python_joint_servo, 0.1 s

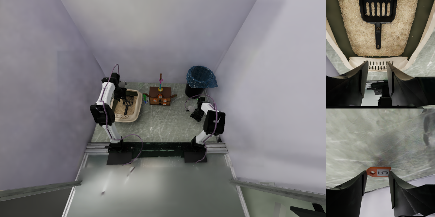R joints -10 95 55 -46 1 -71, 262 -389 35, 5 -3 -100, 87 -49 6, 46. L joints 2 110 106 -74 1 8, 375 320 174, 21 -2 -98, -9 -100 0, 36. Camera -164 2 957, 50 -5 -86, -2 -100 4
right.servo_j([-0.171, 1.660, 0.962, -0.810, 0.024, -1.233])
right.gripper.move(0.046)
left.servo_j([0.031, 1.919, 1.856, -1.294, 0.018, 0.138])
left.gripper.move(0.036)

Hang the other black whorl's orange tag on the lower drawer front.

right.servo_j([0.131, 1.508, 0.868, -0.720, 0.220, -0.592])
right.gripper.move(0.035)
